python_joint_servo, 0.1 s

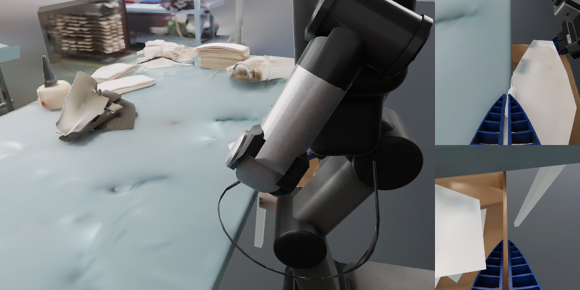R joints 51 -26 20 -78 128 27 73, -27 -387 -87, 60 -26 -76, -35 -93 5, 5. L joints -34 14 -82 -84 -128 -24 -56, 119 -223 12, -13 -80 -59, -99 16 0, 5. Camera 113 769 603, 15 -86 -49, -99 -17 0
right.servo_j([0.892, -0.451, 0.348, -1.368, 2.235, 0.463, 1.277])
right.gripper.move(0.005)
left.servo_j([-0.591, 0.239, -1.423, -1.459, -2.238, -0.420, -0.979])
left.gripper.move(0.005)

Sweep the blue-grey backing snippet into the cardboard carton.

right.gripper.move(0.000)
left.servo_j([-0.569, 0.258, -1.443, -1.514, -2.268, -0.443, -0.983])
left.gripper.move(0.004)
